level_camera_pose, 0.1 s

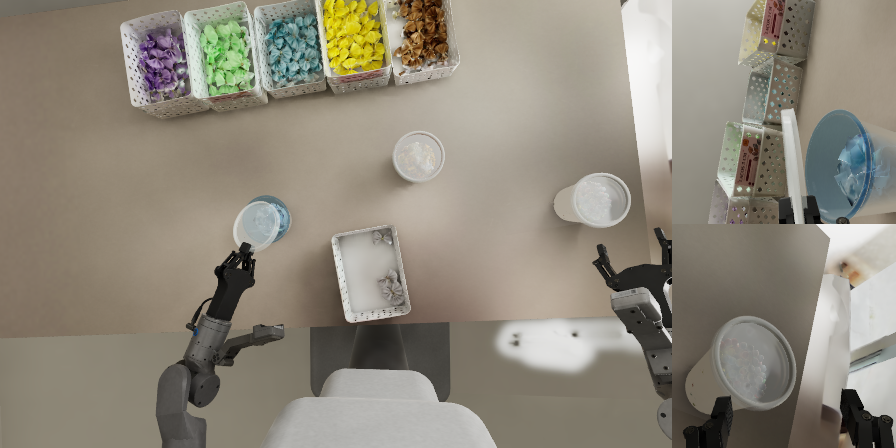R 393 671 -21, -1 47 89, 70 -62 34, 72. L -247 726 -33, 33 22 92, 30 90 -32, 7. Camera 860, -11 99 2, 99 11 0
R598668245499547589570438534072 L438681242533522592530590468007

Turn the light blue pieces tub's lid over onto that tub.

R598668245499546589570438534072 L439683242533522592520593471000
